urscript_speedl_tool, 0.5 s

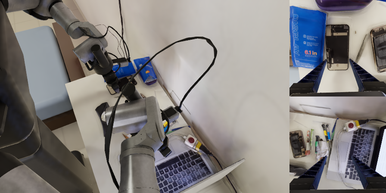R 51 655 272, 30 93 22, 59 0 -81, 83. L -150 748 599, 23 97 12, 50 -1 -87, 78. Camera 761, 0 81 58, 100 0 0

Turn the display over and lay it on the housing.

speedl(in_tool([0.000, 0.000, 0.000, 0.00, 0.00, 0.00]), a=5) # right
rq_move(48) # right
speedl(in_tool([0.001, 0.002, -0.002, -0.01, 0.00, 0.01]), a=5) # left
rq_move(110) # left
